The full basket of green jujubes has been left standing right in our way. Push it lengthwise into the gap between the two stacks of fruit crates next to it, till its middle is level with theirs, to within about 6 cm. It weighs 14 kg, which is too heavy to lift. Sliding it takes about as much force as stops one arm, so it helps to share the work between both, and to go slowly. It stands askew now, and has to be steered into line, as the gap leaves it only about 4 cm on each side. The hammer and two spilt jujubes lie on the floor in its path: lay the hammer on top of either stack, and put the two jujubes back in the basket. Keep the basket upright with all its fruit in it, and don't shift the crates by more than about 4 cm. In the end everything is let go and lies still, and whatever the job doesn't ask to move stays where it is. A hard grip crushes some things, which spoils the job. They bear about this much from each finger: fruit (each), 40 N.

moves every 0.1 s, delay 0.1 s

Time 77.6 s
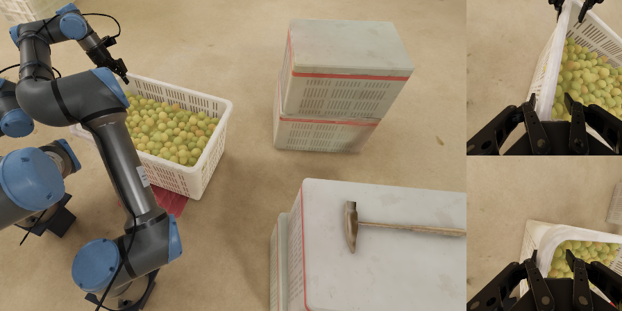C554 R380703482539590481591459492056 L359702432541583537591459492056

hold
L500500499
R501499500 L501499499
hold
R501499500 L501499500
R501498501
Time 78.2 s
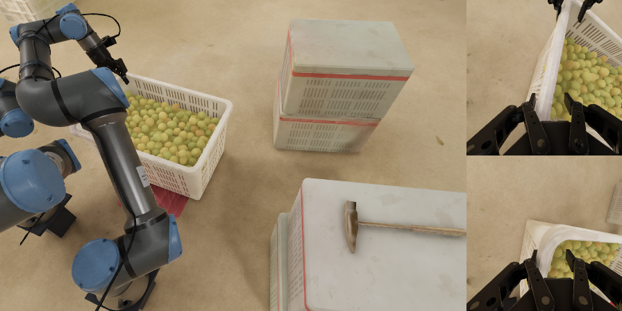C554 R380703482539590481591459492056 L359702431541583537591459492056

R502498501 L501499500
R502498501 L501498500
R500500500 L500500500
L500500500
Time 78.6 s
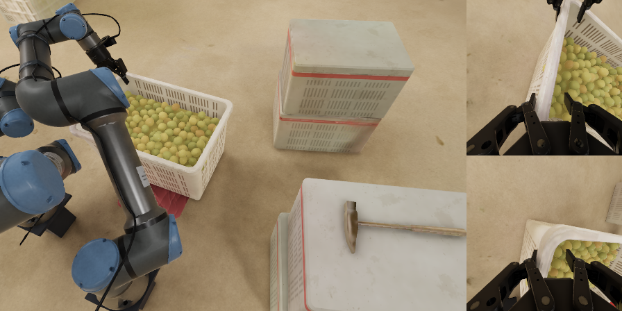C554 R379703482539590481591459492056 L359702431541583537591459492056

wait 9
R500500501 L501500499
hold
L501499499
hold
L501499499
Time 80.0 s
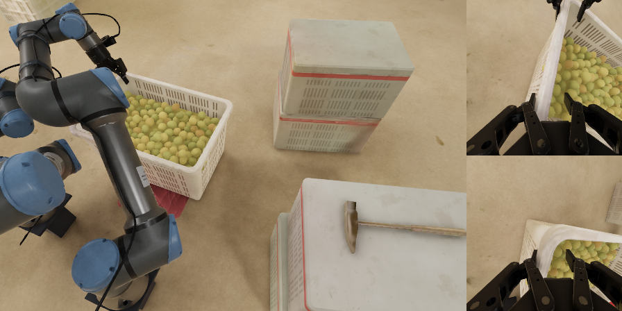C554 R379702482539590481591459492056 L359702431541583537591459492056

hold
hold
hold
hold
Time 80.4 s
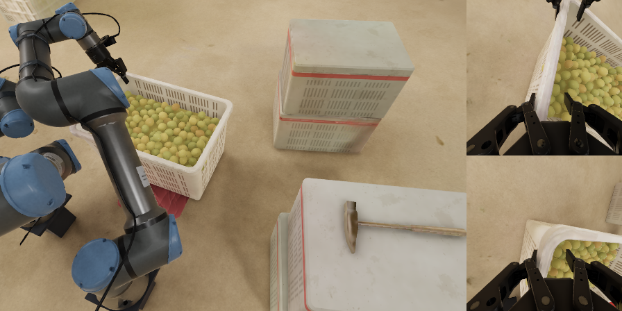C554 R379702482539590481591459492056 L360702431541583537591459492056

hold
R501500500
R502500500 L501499500
R502499500
R502499500 L502499500
R502499500
R502499500
R502499500
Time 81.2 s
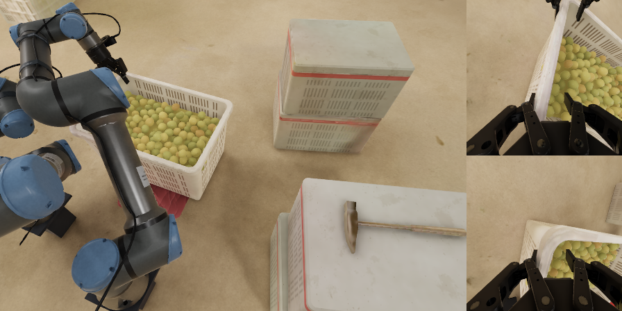C554 R380702482539590481591459492056 L360701431540584537591459492057

R502499500
R502499500
R502499500
R502499500
R502499500
R502499500
R502499500
R502499500
R502499500
R502499500
R502499499 L501500499
R502498498 L500499498
R503498497 L500499497
R503497496 L501500497
R500500500 L500500500
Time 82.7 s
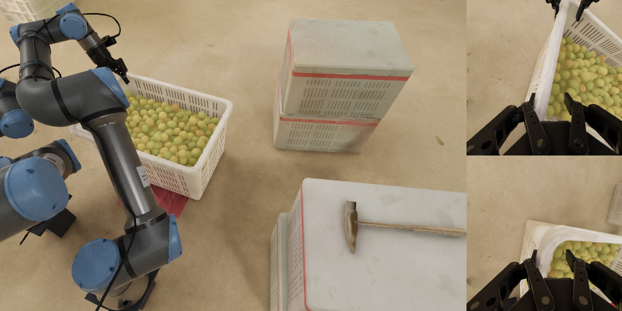C554 R380703482539590481591459492056 L360701431541584537591459492057

L500500500
R499501506 L499501503
R498502509
R498502508
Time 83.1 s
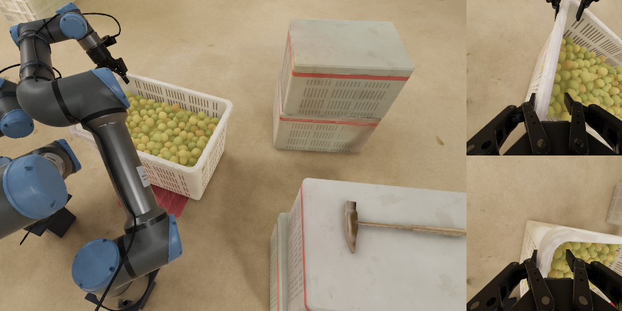C554 R379703483539590481591459492056 L360701431541583537591459492056

R499501503
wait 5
R499500498 L500500499
R499500496 L499500498
R499499495 L499500498
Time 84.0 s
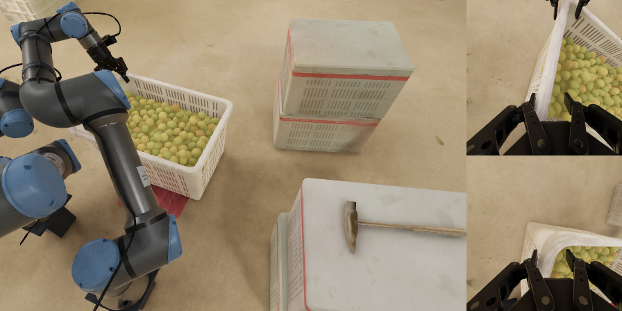C554 R379703484539590480591459492056 L359701431541583537591459492056

R498496495 L499500498
R498496495
R498497495 L499500498
R498497495 L499500498
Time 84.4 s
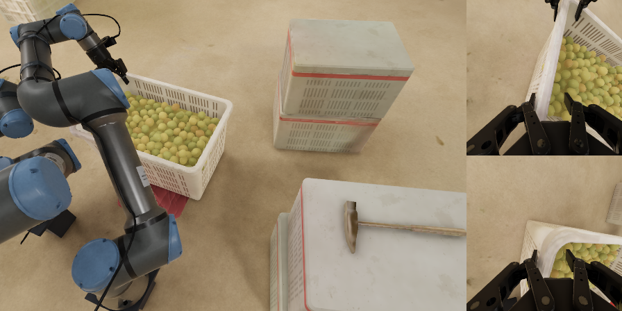C554 R379703482539590480591459492056 L359701430541584537591459492056

R498496495 L499500498
R498496495 L500500498
R498496495 L500499498
R499497497
